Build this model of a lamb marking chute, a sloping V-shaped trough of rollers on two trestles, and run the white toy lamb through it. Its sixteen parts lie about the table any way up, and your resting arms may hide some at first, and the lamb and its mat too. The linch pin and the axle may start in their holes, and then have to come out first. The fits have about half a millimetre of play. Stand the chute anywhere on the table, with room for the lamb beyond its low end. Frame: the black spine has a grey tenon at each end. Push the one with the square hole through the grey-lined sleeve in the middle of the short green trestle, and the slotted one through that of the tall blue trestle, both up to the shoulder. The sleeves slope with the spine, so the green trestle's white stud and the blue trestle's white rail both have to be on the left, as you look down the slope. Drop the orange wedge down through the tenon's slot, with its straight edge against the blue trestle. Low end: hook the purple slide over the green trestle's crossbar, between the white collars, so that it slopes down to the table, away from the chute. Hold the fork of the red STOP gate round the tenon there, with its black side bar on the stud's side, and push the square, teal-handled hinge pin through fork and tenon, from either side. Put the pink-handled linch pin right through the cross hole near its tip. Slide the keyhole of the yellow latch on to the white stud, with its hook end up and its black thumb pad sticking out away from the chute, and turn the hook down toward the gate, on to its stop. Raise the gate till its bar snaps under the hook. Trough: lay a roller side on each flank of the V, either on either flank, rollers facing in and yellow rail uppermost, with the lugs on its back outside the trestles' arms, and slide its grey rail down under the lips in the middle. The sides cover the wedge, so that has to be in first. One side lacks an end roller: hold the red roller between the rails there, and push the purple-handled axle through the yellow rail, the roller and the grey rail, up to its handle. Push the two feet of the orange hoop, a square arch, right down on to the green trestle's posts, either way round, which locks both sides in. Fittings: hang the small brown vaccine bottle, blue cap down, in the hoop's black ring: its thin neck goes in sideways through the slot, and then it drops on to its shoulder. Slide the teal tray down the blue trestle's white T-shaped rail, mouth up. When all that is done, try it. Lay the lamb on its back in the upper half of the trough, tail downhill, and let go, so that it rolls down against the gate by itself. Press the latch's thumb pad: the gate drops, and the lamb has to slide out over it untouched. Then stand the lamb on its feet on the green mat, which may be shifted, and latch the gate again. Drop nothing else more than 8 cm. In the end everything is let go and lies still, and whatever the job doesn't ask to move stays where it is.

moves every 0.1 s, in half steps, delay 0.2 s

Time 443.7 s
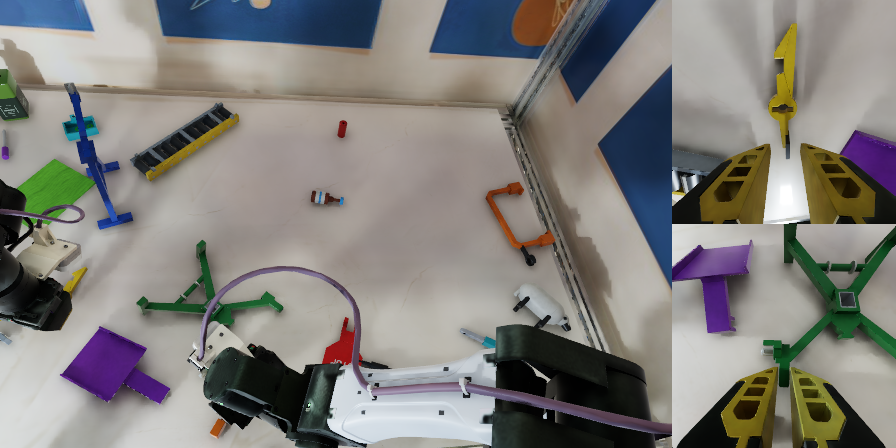C557 R479673292445575537556500583010 L412672310500600500598500478028

L502500500500500498472
L502500500500500500491
hold
hold
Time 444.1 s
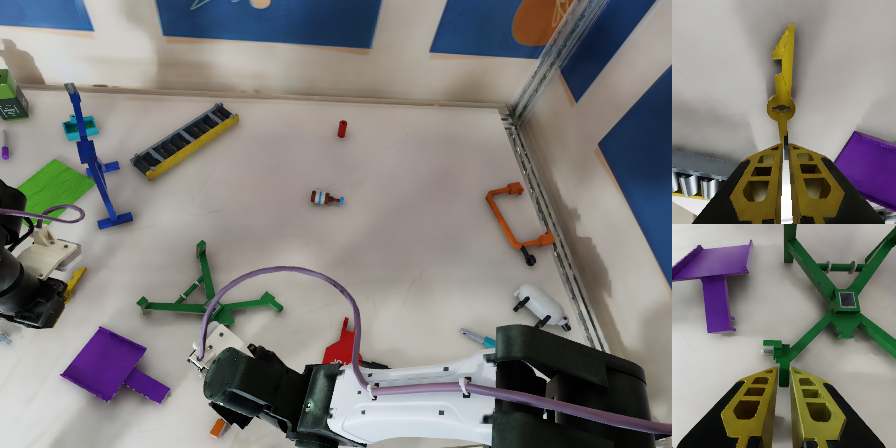C557 R479673292445575537556500583010 L412672310500600500598500478003

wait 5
R517494495495502493491
R534488487487504484491
R548454483476510482491
R561428478466514482491
R556392485461520489491 L507482497501508496497
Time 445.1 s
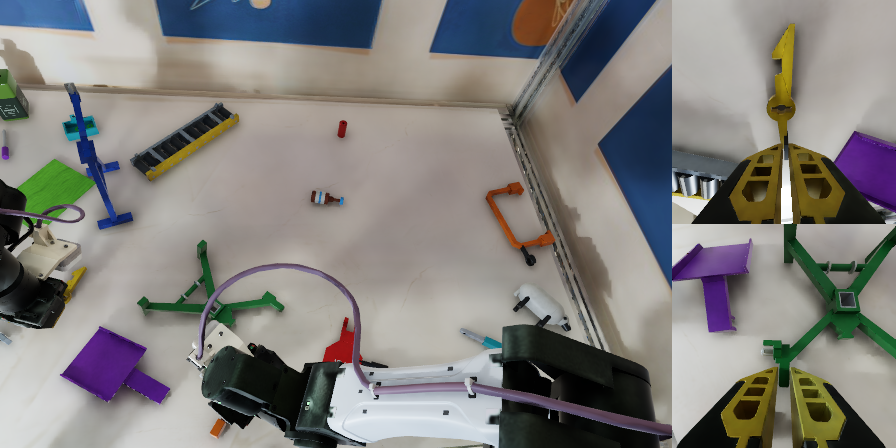C557 R481671291449578535557500582010 L412672310500600500598500478003

R543362492461526499491 L517464493501516494497
R518352501470524512491 L542448496516536487497
R498350509480520522491 L564432504531556482497
R497380505483518520491 L583428506543570478497
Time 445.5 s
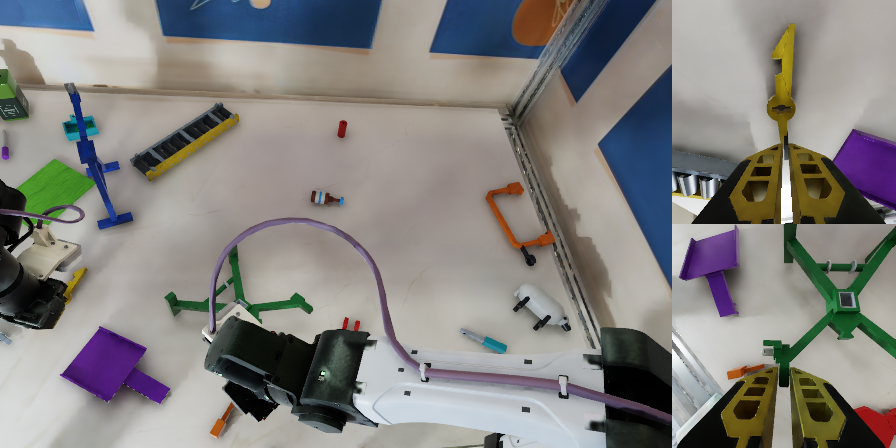C557 R489656290461589524566509575010 L413670310502600500597498475003

R502406498483516516491 L590436501543576478497
R515394493472522514491 L591446499542576476497
R525368491462528513491 L592448501544578477497
R516350501461534522491 L592446503548578476497
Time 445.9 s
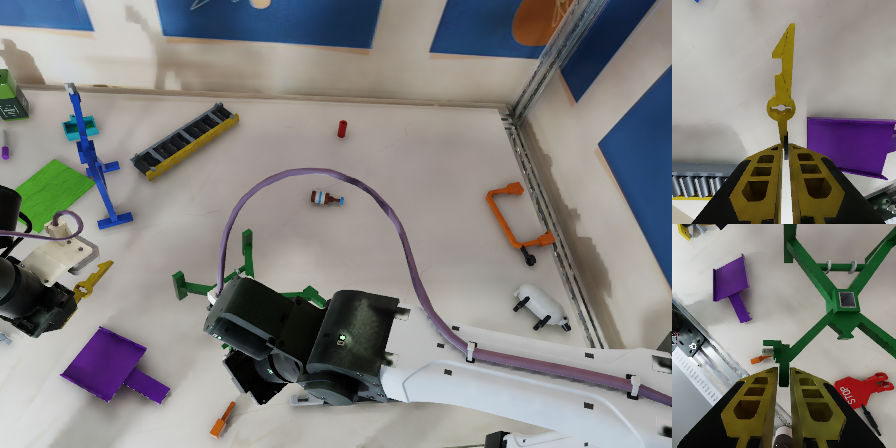C557 R492645289463592517572516568010 L425661309514598517584497445003

R511356504462534526491 L595444506550578476497
R512392500462532524491 L595442508552578474497
R512416500461532522491 L595440508554578473497
R510444500461532522491 L595438506556576473497
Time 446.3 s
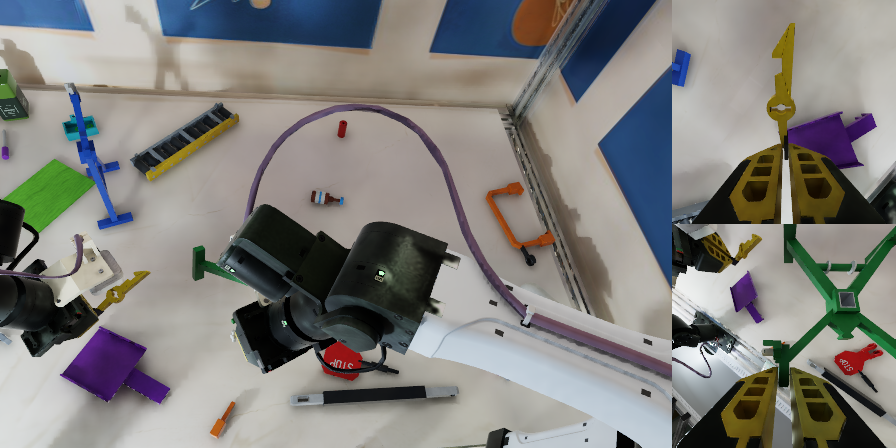C557 R495626291460592506581532549010 L437655307532591527560503420003

R507462503462532524491 L596434504556578475497
R507476505461532522491 L596432502558578475497
R509484504463530521491 L594430502558578473497
R513494506469528518491 L593432498558576473497
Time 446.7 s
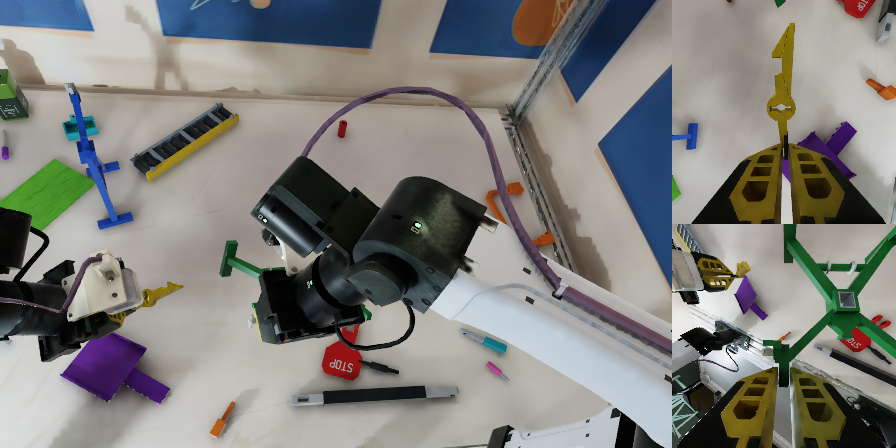C557 R499623293458591495587542526010 L449649306551580530531516406003

R516500507474524515491 L593430496558576473497
R507488505487516515491 L593432494556576471497
R496474501497508517491 L588434493554574471497
R487470496501502518491 L581438497548566474497
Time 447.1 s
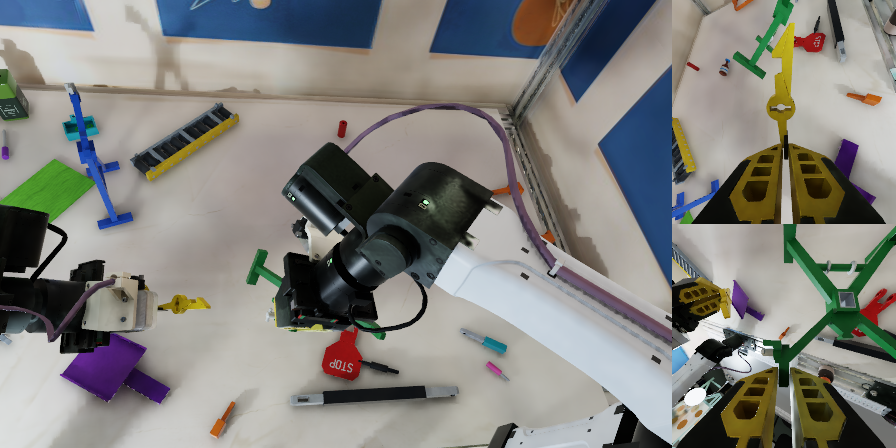C557 R504627295458590487590543506010 L462643305569568525500534406003

R487470496503500518491 L575436500546560475497
R487470496503500518491 L564434504544550475497
R487470498505500517491 L556438505539544478497
R488474500505500515491 L546444505531536482497
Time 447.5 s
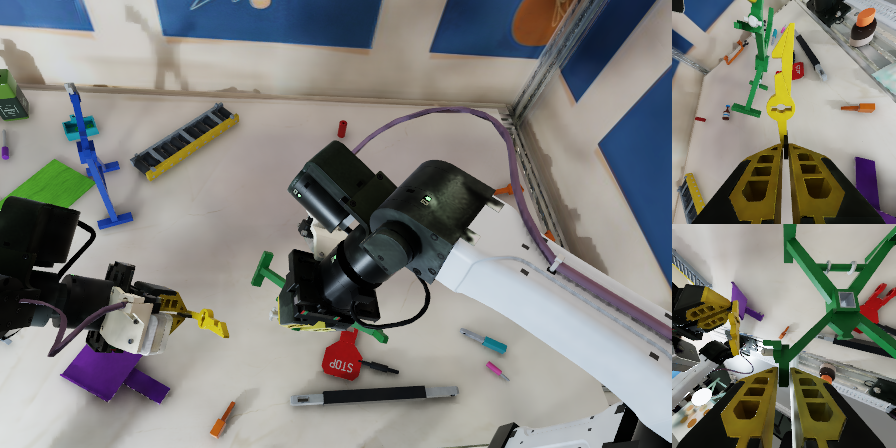C557 R504626295457589486589544505010 L471640303579559513479548415003

R489484504505500513491 L542448508525530483497
R487494507503500507491 L532456506520520486497
R489498508 L523460506516514487497
R491498508 L517462505514512489497
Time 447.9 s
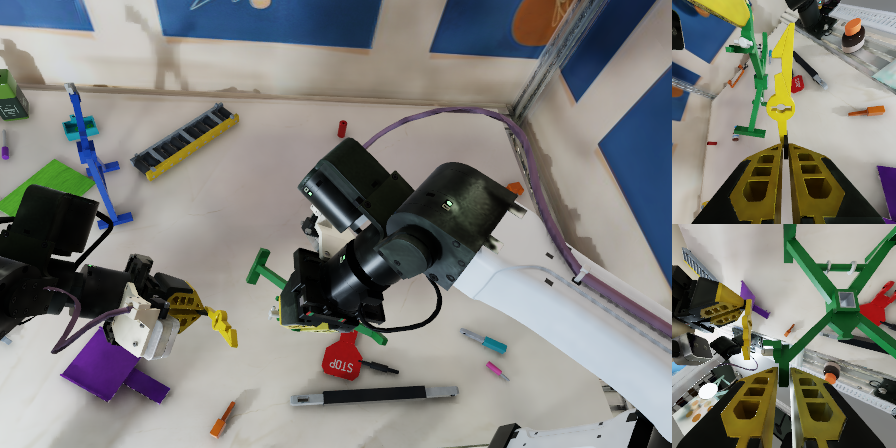C557 R503624294452587487587549505010 L476638303583556508470555422003

R495500505 L515464505514510489497
R497500505 L516464507514510489497
L515466505512510489497
L513468506510508490497
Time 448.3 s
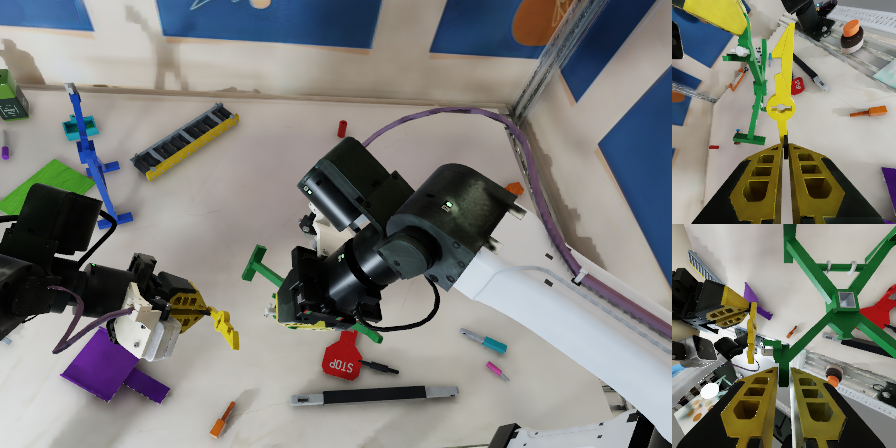C557 R502623294450586488586550505010 L476637303583555507470556423003

L509480502507506493497
L504492501
hold
hold
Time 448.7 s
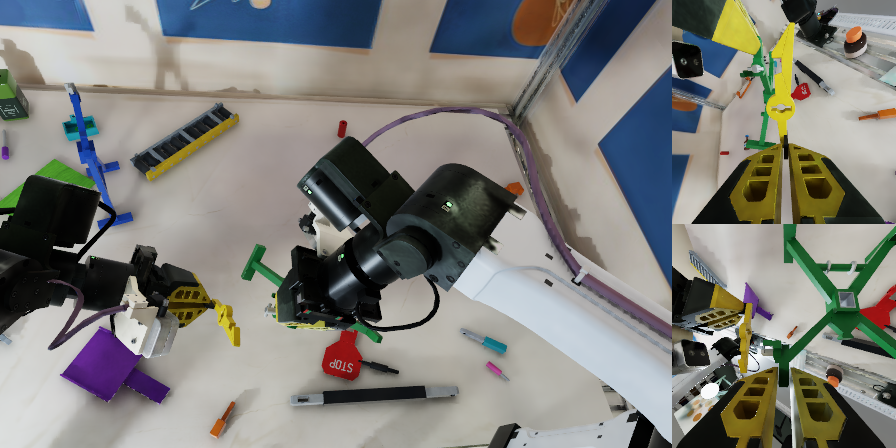C557 R502623294450586488586550505010 L478633304586551507470561427003

hold
hold
L515486503498498500497
L531472504496496501497
L542464506496496501497
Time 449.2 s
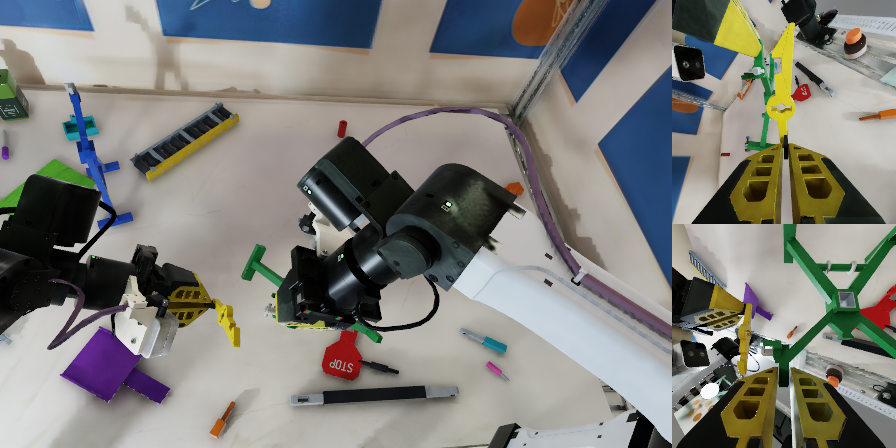C557 R502623294451586488586550505010 L479633304586550506469562427003

L541466510496494503497
L527486513497492505497
L519502513497490507497
L511514512495490507497
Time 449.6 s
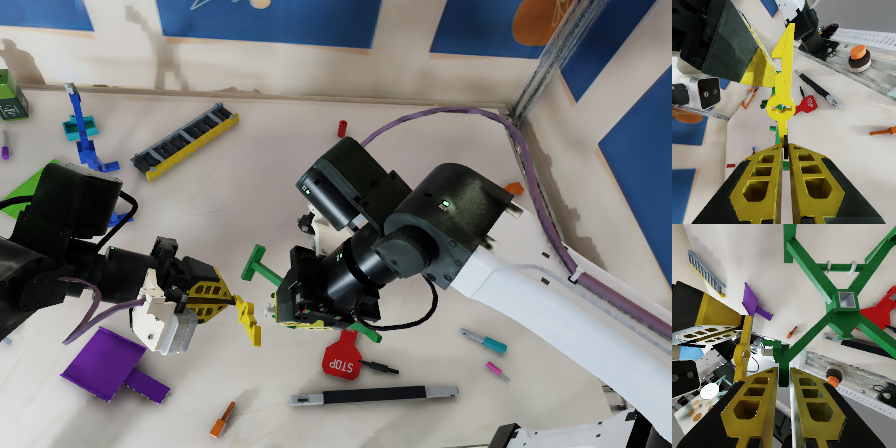C557 R502623295451586488586550505010 L487625303588548503468563429003

L507514513497490507497
L501514514497490507497
L498512513499490506497
L496512511499492506497
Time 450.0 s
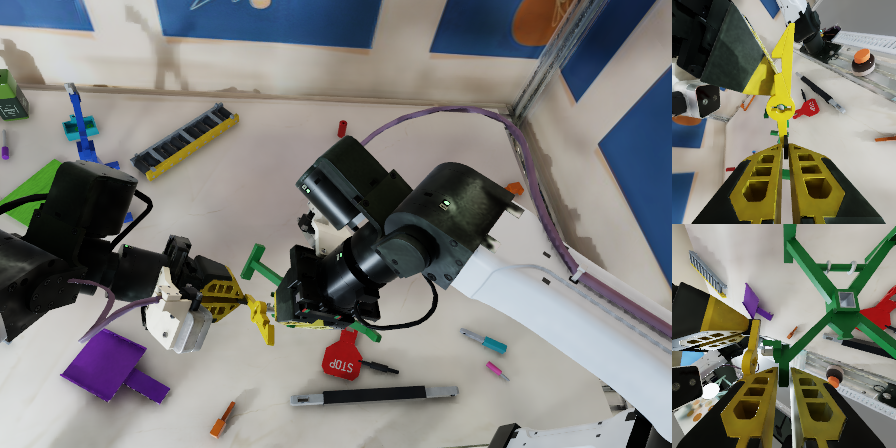C557 R502623295450586488586550505010 L489626303587548502468562429003

L496512511499492504497
L494512511499492504497
L494512511499492506497
L495512507497492505497
